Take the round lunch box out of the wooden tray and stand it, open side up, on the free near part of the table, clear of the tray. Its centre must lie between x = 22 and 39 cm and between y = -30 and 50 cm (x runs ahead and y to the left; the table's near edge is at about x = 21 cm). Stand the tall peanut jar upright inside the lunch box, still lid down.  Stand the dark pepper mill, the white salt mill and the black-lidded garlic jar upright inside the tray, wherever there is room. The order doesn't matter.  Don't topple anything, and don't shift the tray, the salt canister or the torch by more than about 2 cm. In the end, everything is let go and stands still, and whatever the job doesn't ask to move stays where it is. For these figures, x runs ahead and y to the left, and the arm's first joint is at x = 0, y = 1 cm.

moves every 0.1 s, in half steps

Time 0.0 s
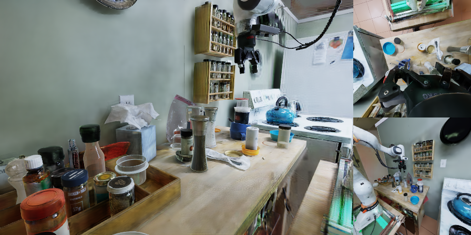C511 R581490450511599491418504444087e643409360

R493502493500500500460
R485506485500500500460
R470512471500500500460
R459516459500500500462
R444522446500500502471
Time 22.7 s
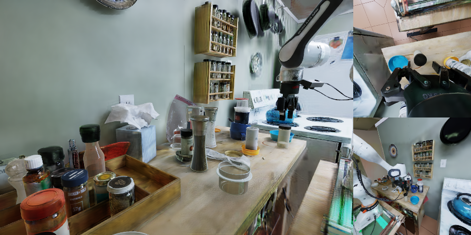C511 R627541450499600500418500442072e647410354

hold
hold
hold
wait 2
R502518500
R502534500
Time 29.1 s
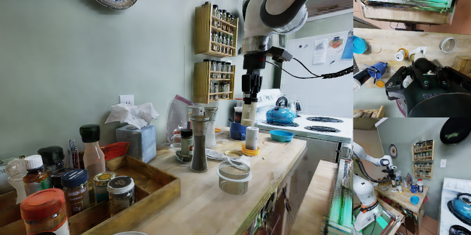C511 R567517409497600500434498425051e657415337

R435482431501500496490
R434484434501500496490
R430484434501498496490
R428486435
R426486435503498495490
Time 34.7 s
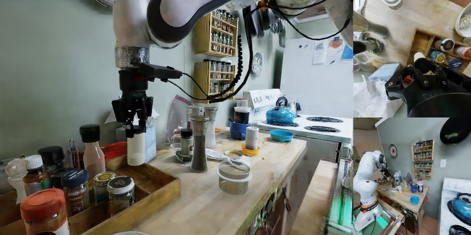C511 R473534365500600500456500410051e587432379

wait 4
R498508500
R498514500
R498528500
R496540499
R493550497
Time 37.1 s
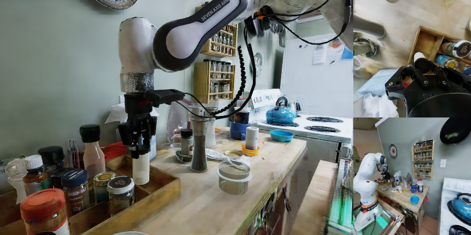C511 R475549366500600500456500410051e584436380

R484512493
R487512494
R489510496
R489504498
R492500500
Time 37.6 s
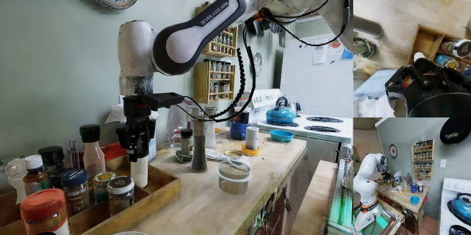C511 R474551365499600500456499410051e583437381

R494496501
R496496501
hold
hold
R504500499
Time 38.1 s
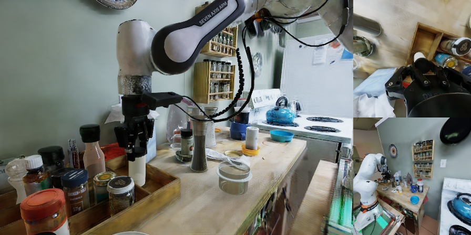C511 R473551366498600500456499410051e583437381

R504500501
R504500501
R504500501
R504500501
R504500501
R504500501
R504498501500500498520
R504498499500500498520
R502498500500500498520
R502498500500500500513
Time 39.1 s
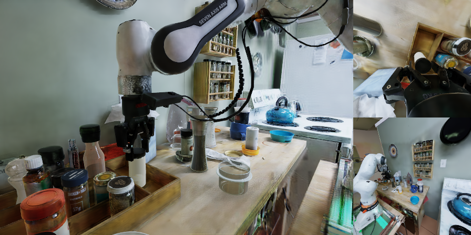C511 R473551366499600500455499410068e583437381

R502500500500500500505
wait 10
R502492500
R502484500
R502470500
R502458500
R506432501
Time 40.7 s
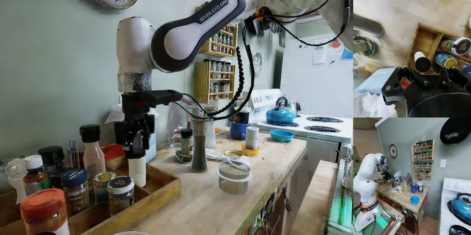C511 R473548366499600501455500410070e584436380

R510410500
R522400506498500498518
R534396516496498499518
R548404527496498499516
R562414535496496499507
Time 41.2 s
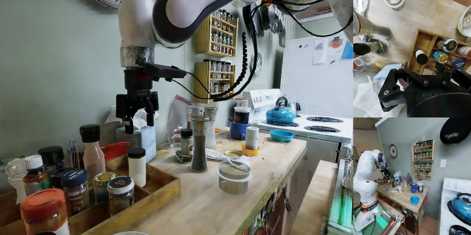C511 R476532369499600502454501411088e591429378

R575426538
R583432539
R587438538
R589440539498498498500
R592444541
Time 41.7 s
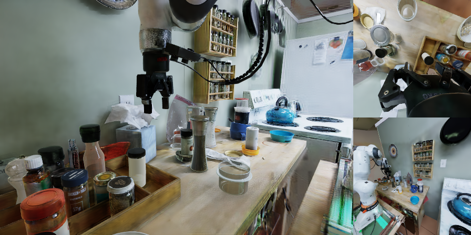C511 R488521377500600501454501411088e603420375

R592446543
R594454545
R597462546
R599476548
R599486550
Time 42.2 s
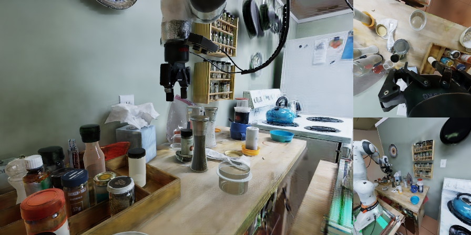C511 R503514385501600500453501412088e616413369

R572492537
R563502532499498504500
R552508528
R546514528497498507500
R531510524499496506500
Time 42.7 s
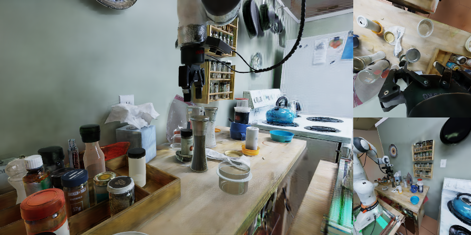C511 R515515391503600500452501412088e624411364

R522514520500496508500
R513516514500496508500
R509518513500496508500
R506516511500496508500
R502514512498496509500
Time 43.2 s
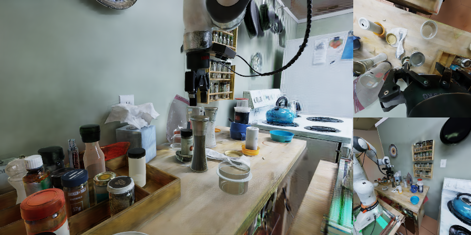C511 R519519393503600500452502412088e625411362

R502512512498496509500
R500512512500496508500
R500510512500496508500
R498506509500496508500
R495502507500496508500
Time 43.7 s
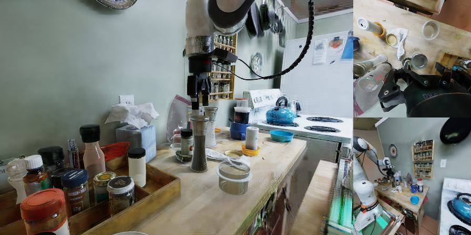C511 R521522394503600500452501412088e626411362

R493498507500496508500
R491496506500496508500
R491494506500496508500
R491494506500496508500
R493496505499496506500
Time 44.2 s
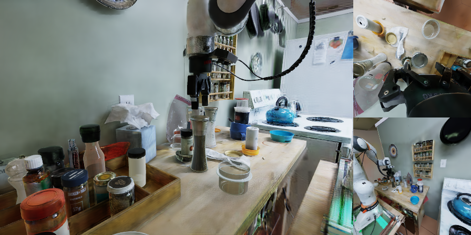C511 R520521395501600500453500412088e626411362

R496498503
hold
R497500496
R497500496
hold
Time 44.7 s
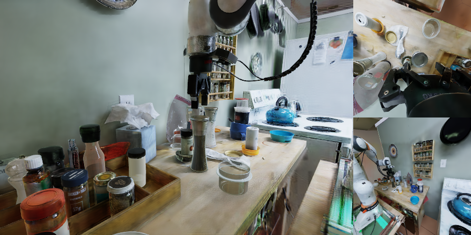C511 R520521395499600500454499411088e626410362

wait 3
R500518500
R500534500
R500552502
R498560502
R496550503
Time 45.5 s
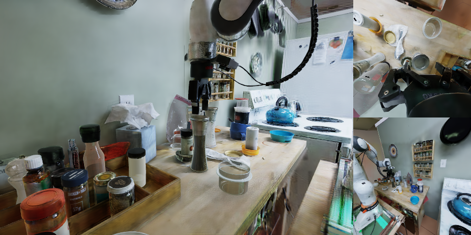C511 R521526395499600499454499411088e625411363

R495546503
R495540505
R497538505
R497536505
R497534505
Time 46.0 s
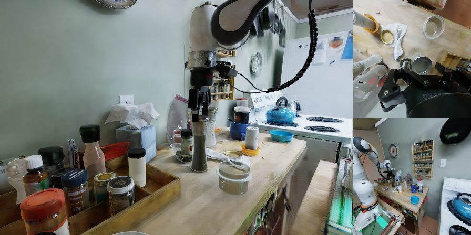C511 R521532394498600498454497411088e623411365

R497532505
R497530507
R497530507
R497524505
R497518505
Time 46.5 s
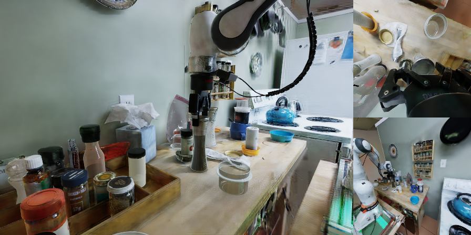C511 R521535395498600498455497411088e621412366

R497514505
R497510505504502497500
R497510505505502497460
R497510505505502497460
R496510503504502497460
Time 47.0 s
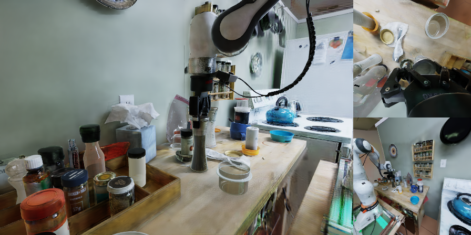C511 R521536395499600499455499411072e621412367

R494508501502502500460
R494504499500502500460
R496502501500502500460
R496502501498500500460
R496502501498500500460
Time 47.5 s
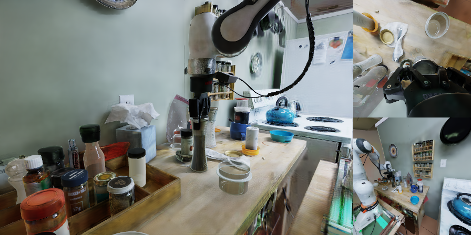C511 R521537395499600500454500411063e621412367

R496502501
R496502501
R496502501
R496502501
R498502498
R500504498
R501504496
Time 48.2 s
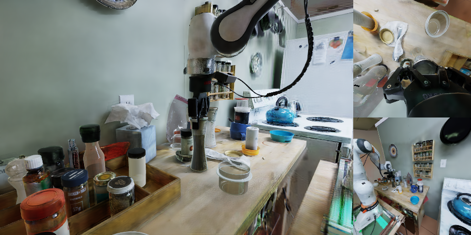C511 R520537396499600500453499411063e620412368

R503504495
R503504495
R503496495
R503488495
R503474495
R503462495
R493434493
R484406491
R469386486
R460374481
R451376477500498500490
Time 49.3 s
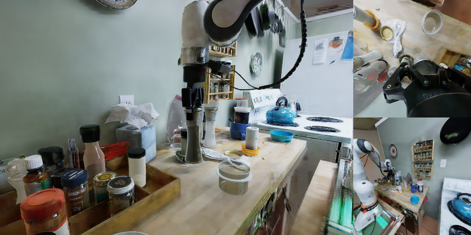C511 R514527395499600499455499411063e620412368

R446382472
R441392469500498498490
R435400468
R429408471501498496490
R426410476
